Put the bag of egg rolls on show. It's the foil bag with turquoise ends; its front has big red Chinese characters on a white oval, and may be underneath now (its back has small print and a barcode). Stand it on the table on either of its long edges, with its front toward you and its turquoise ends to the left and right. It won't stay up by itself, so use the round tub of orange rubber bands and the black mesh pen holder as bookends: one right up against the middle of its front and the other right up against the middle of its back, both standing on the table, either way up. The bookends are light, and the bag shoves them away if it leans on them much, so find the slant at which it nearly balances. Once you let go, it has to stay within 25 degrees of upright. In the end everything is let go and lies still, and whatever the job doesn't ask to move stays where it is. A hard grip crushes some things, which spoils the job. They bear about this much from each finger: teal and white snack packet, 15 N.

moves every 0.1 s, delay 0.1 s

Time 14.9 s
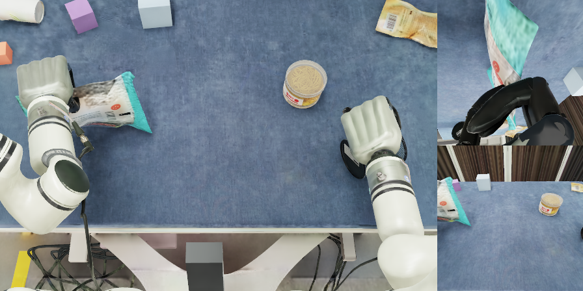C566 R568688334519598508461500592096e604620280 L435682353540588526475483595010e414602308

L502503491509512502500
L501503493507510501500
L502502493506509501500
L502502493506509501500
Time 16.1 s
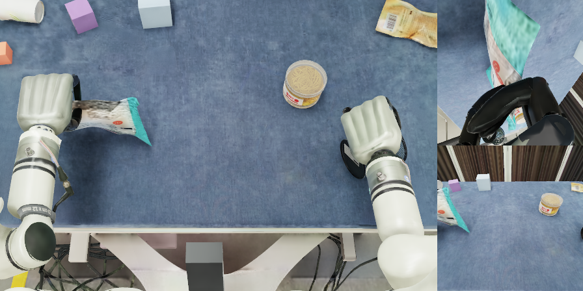C566 R568688334519598508461500592096e604620280 L437683349544584531498466594009e411611303

hold
R501508500 L498499495500500500535
R502517500 L498499491500500500535
R504522500 L498501482500500500519
R504522500500500500500 L499503475499500500505
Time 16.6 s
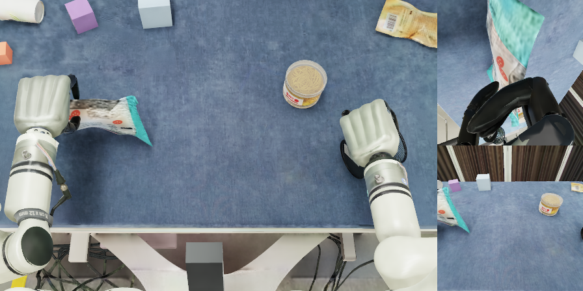C566 R569692334519598508461500592096e603622279 L437682347544584532498465594031e410613302

R504520501 L500506472e486517481
R503518500 L501506474e483518476
R503515501 L501507475
R503515500 L501507476
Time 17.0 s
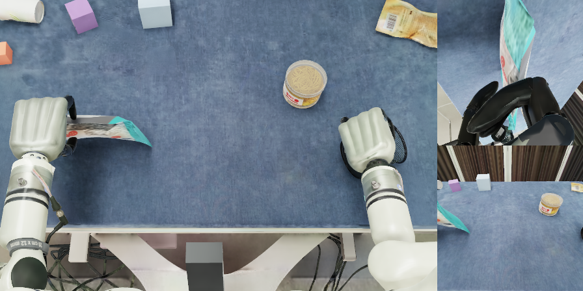C566 R570700335518598508461500592096e602625278 L436683337543584532498466594032e406619295

R502508500500500500460 L500510475500500499500
R501503499500500500460 L499512474501500499500e488521468
R500501500500500500460 L499513478501500500540e486518465
R500501500500500500460 L499513484502500499540
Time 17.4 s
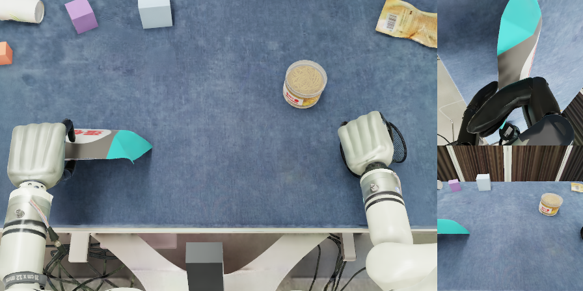C566 R571702335518598508461500592080e601626278 L436687327544584533498465594041e404626287

R501500500500500500460 L501516491502500499540
L501520494501500500527
L501522498501500500514e496512475
L501524500501500500506e496512473
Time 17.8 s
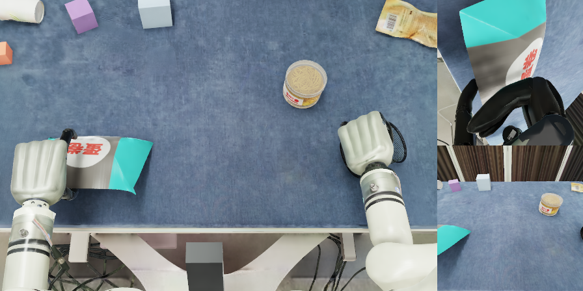C566 R571702335518598508461500592080e601626278 L435692324544583535498462592087e403631281

R501495500 L500526507502499499500
R500490500 L502529513
R500482500 L501525502
R501477501 L501519489
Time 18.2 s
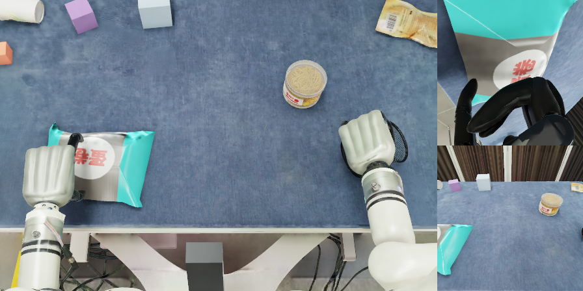C566 R571700334518598507461500592080e602624278 L435704327544582537497459591089e404637273

R501474502 L502513478
R501474501 L502508474e500508475
R500484501 L501496476e494502477
R501495501 L500488479
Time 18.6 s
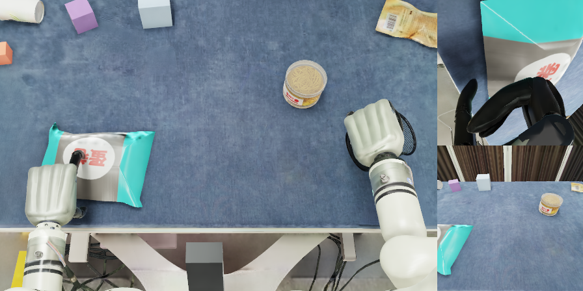C566 R571691334518598508461500592080e604620279 L435708319544582537498460591089e405640266

L500480486
L500479491
L500481494e488491490
L501489497e490493487
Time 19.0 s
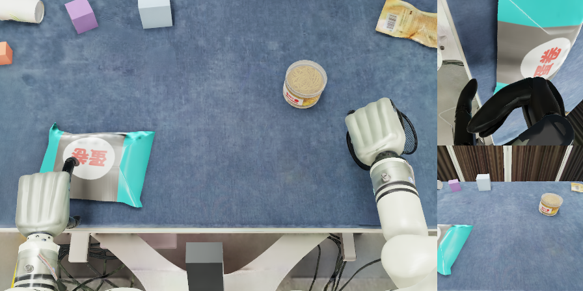C566 R571690334518598508461500592080e605619279 L435701314544582537497460592089e402638264

L500492498
L500491499
L500490499
L501492499e494495492
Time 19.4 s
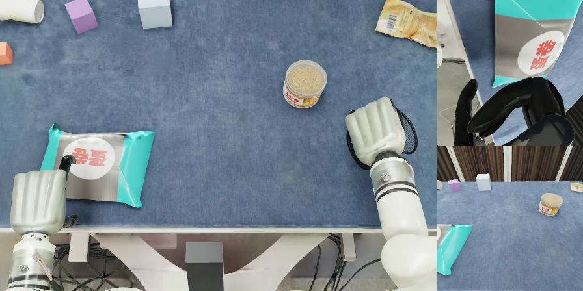C566 R571690334518598508461500592080e605619279 L435696313544582537497460592089e399635260

L501493500e494495490
L500493499
L500493499
L501494500
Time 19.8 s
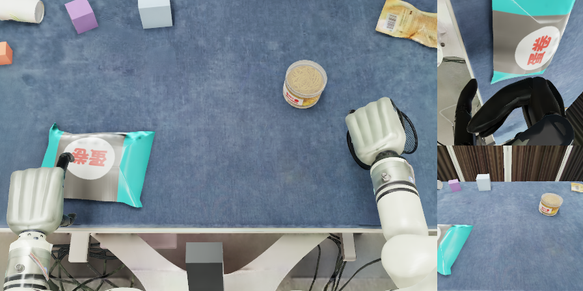C566 R571690335518598508461500592080e605619279 L435693313544582537497460592089e397633258

L500497499
Le498499495
Le499499495
hold
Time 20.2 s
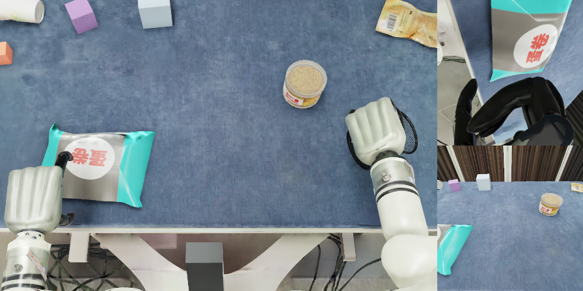C566 R571690335518598508461500592080e605619279 L435692313544582537497460592089e396633258

hold
hold
R489500503499501505490
R478501507498502509490
R467501509498502514490
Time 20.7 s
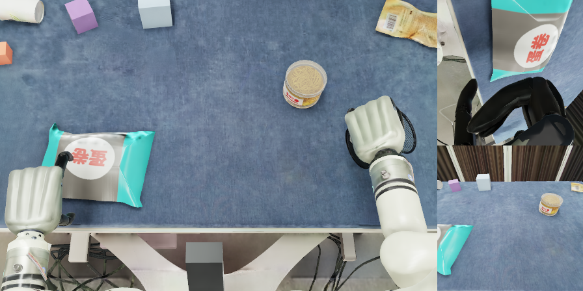C566 R570690335517598507462500593080e605619279 L435692313544582537497460592089e396633257

R464502509497502516490
R470501507497502512490
R469500507497502512490
R466501508497502514490
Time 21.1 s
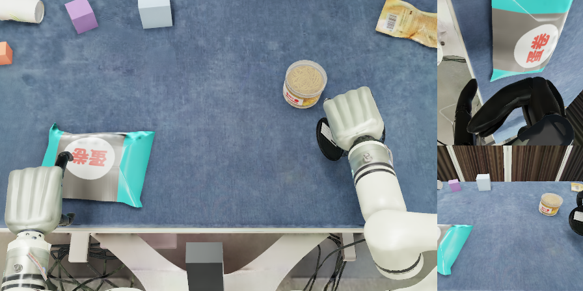C566 R557690339497600503466496594080e601621283 L435692313544582537497460592089e396633257

R469500507498501513490
R470500508497502512490
R467500509496503514490
R468499509497502513490
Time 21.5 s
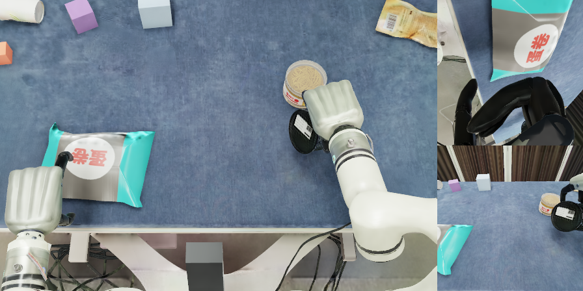C566 R544690343478598500471493595080e598623286 L435692313544582537497460592089e396633257

R470500509497502512490
R467499511497502514490
R469499509498501513490
R470500510498501512490
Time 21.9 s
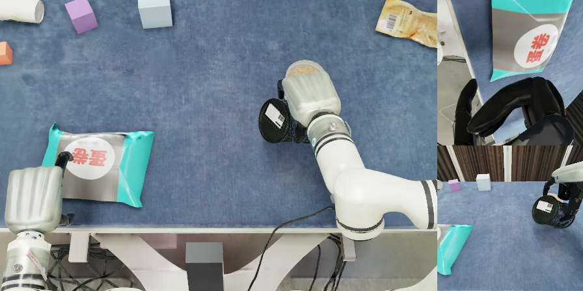C566 R532689347460592498475492597080e594625289 L435692313544582537497460592089e396633257

R466500512497502514490
R468499512497502513490
R469500512497502512490
R467501513497502513490
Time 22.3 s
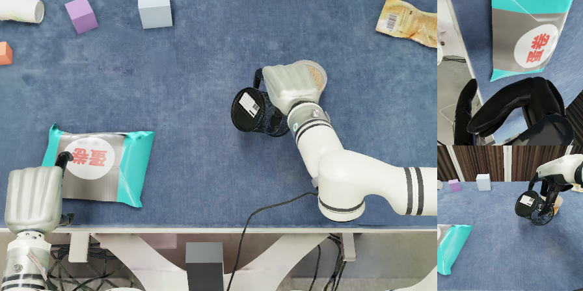C566 R520689352445583496480491598080e589628291 L435692313544582537497460592089e396633257

R468500511497501513490
R469501512497502513490
R467501514497502514490
R469501512497501513490
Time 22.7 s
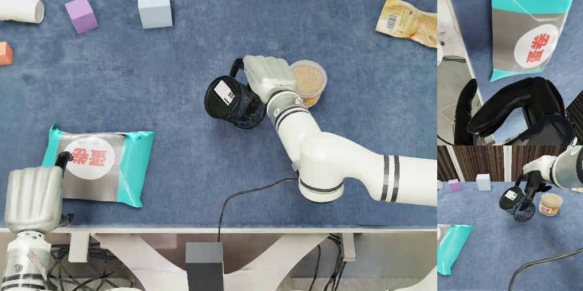C566 R508689358430571495485492599080e584631292 L435692313544582537497460592089e396633257

R470501512497501512490
R467502514497502514490
R469501512497502513490
R470502512497502512490
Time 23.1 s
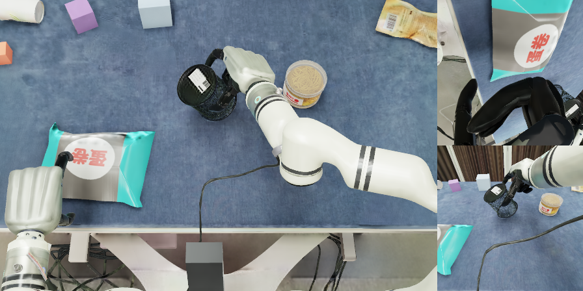C566 R495690364418557495489494599080e577634294 L435692313544582537497460592090e396633257

R468502514497502514490
R471502511498501512490e482501506
R472502512498501512490e480500507
R469504514497501514490
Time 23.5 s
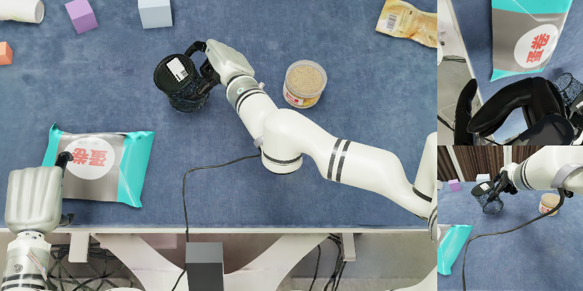C566 R484691370408540497495496600080e569636295 L435692313544582537497460592090e396633257

R475504510497501511490
R478507508498500510490
R477509510498501512490
R482515504499500507490e476501501
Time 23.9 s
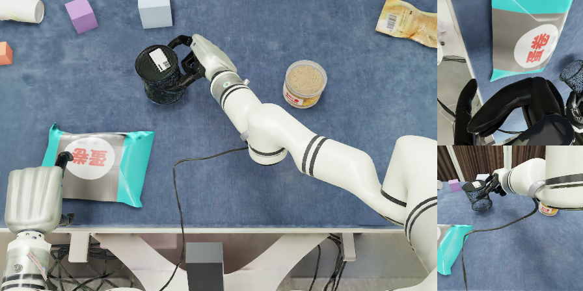C566 R475693376403523498498499600080e559638295 L435692313544582537497460592090e396633257

R489517500499499503490e481496505
R496517499
R498516498
R497510497501499499522
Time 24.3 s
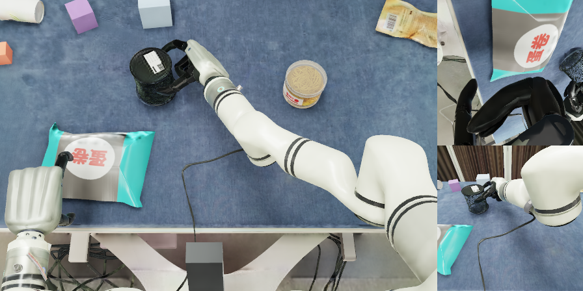C566 R472699377401517499499500600080e552638295 L435692313544582537497460592090e396633257

R498505497501498498522
R499501498500499499517
R499500499500500500506
hold
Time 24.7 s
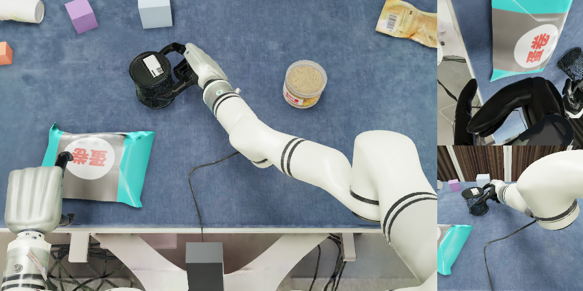C566 R471700377402519498498499600088e550637296 L435692313544582537497460592090e396633257

R499501498
hold
R505500499
R511499500
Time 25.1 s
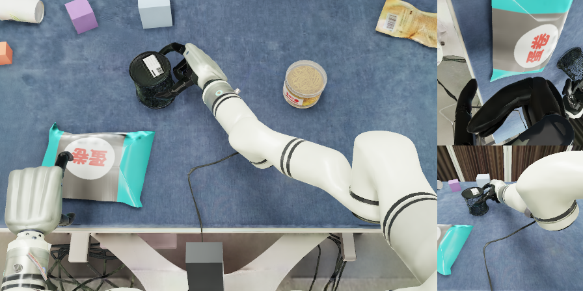C566 R471700376402518498498499600088e551637296 L435692313544582537497460592090e396633257

R518497502
R519496501
R516497501e517491508
R513497501e513490509
